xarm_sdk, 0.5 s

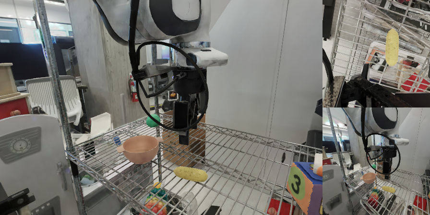R 667 -39 131, 0 0 -100, 95 33 0, 88. Camera 324 -258 326, 71 64 -28, 66 -75 -4
arm.set_servo_cartesian([666.7, -39.2, 131.3, -179.9, -0.1, 109.1])
arm.set_gripper_position(848)

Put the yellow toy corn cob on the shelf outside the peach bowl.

arm.set_servo_cartesian([669.5, -39.0, 128.9, -180.1, 0.0, 108.9])
arm.set_gripper_position(850)
